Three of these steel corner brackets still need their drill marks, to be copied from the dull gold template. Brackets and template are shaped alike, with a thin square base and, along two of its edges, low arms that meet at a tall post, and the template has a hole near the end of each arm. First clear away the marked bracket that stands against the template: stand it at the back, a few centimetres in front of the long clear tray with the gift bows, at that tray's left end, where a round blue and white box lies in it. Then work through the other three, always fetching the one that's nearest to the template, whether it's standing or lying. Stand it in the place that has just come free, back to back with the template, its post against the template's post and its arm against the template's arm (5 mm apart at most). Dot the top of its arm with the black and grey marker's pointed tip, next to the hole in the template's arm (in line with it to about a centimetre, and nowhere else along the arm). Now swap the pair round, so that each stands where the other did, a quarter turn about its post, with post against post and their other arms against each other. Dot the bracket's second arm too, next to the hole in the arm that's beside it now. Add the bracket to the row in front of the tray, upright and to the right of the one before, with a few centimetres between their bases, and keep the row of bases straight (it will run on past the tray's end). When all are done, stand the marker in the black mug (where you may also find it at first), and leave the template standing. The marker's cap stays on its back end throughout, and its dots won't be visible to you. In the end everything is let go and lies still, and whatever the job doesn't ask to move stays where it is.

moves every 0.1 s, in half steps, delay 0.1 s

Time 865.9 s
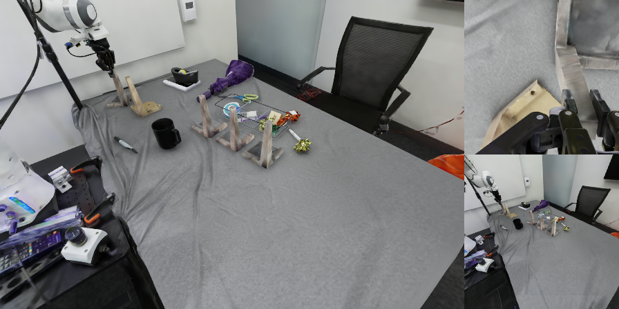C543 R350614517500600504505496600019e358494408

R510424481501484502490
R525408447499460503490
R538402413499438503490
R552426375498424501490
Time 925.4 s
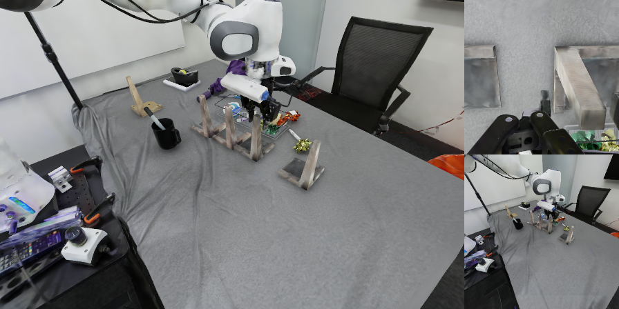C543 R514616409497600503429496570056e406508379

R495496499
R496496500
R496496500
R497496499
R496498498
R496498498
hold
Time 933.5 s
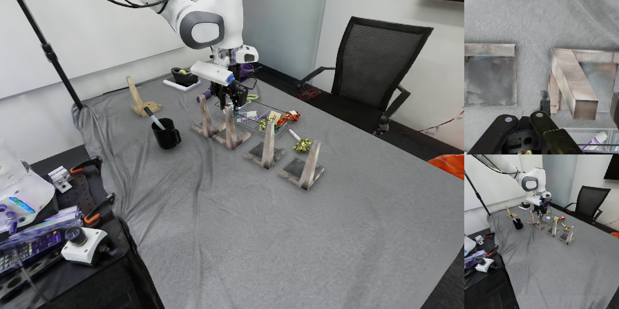C543 R490614427495600500424496565056e394496383

R499498498502504496500
R499498498502504496500
R499498498502504496460
R496500498503504498460
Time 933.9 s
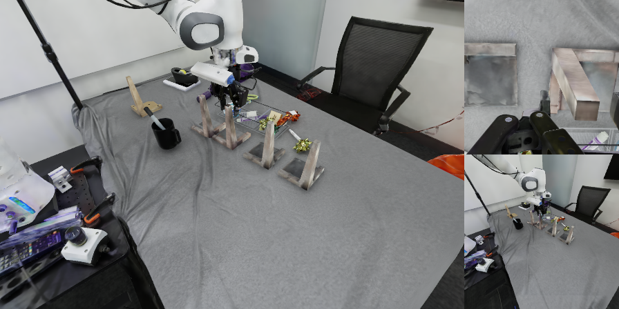C543 R491614427497600501424497565054e394496383

R495498496502504499460
R494496497502502499460
R495494499502502499466
R496494500503500501476
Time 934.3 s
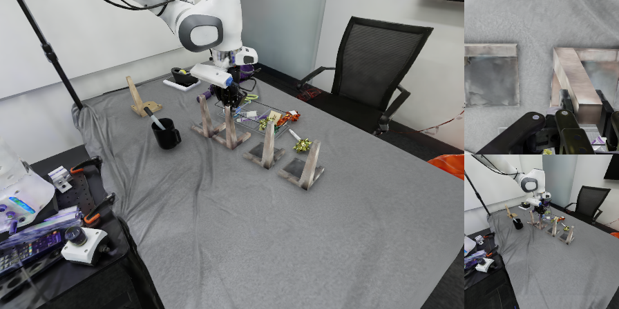C543 R491615427497600501425497566019e394496382

R497494502501500502481
R498494501501500502481
R499494503501500502481
R499494503
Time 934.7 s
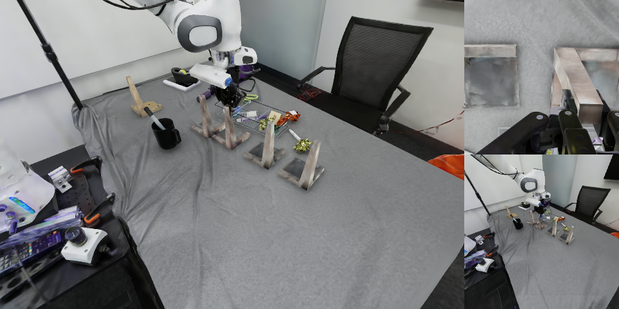C543 R490615426497600502425497566019e394495382

R499494503
R499494503
R499494503
R503486498
R506476494
R518474483500496500490
R528476472498494501490
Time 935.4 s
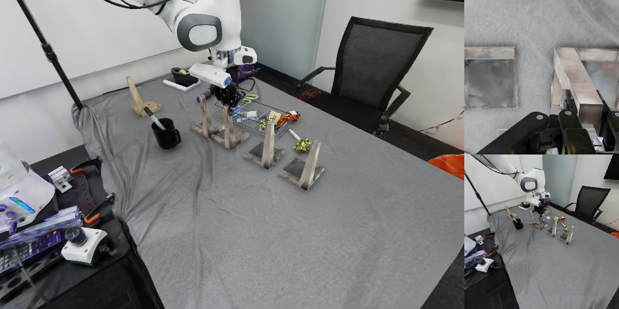C543 R490613426496600502426496567019e393495381

R531488473498492501490
R531500477498490501490
R527510487497492499490
R524518493497492499490
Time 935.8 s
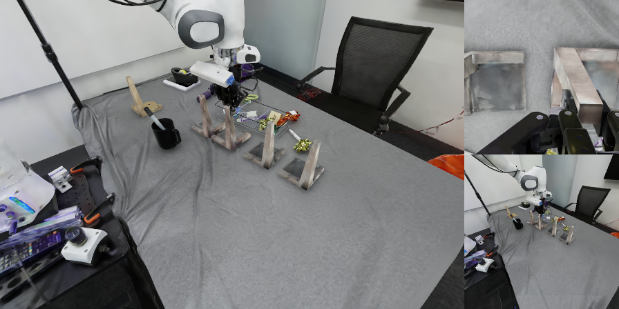C543 R491612421495600501425496566019e394495380

R523516500497492499490
R522514501497492499490
R524510502499494498490
R525506504498494497490
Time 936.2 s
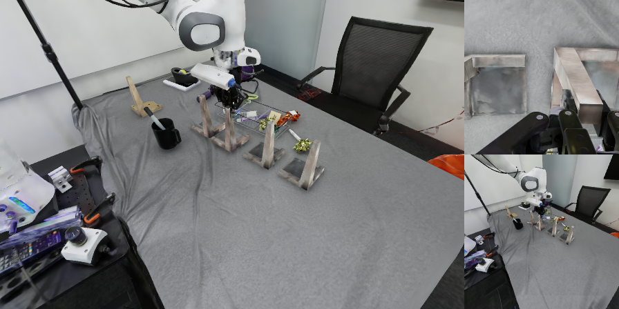C543 R491613421495600501425495566019e394495380

R525506504498494497490
R525506504498494497490
R523506503498494497490
R519506501
